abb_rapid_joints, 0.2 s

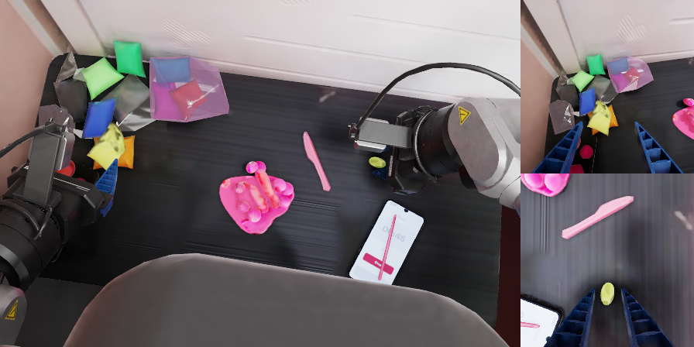R joints -39 -37 43 -59 109 -61 13, 384 -173 16, 0 35 -94, 100 2 1, 33. L joints 35 22 -6 -133 -160 -37 -87, 287 249 149, 75 -12 -65, -15 -99 1, 64. Camera 140 -14 941, 20 3 -98, 16 -99 0
T_ROB_R: MoveAbsJ [-39.0,-36.6,42.5,-59.3,108.7,-60.9,12.6], vmax, fine, tool0;
T_ROB_R: g_MoveTo 33.3;
T_ROB_L: MoveAbsJ [35.4,22.1,-6.3,-132.6,-159.8,-37.0,-87.1], vmax, fine, tool0;
T_ROB_L: g_MoveTo 64.4;

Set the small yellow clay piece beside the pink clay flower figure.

T_ROB_R: MoveAbsJ [-39.2,-35.9,42.7,-58.1,108.8,-60.5,12.0], vmax, fine, tool0;
T_ROB_R: g_MoveTo 32.9;
T_ROB_L: g_MoveTo 65.1;
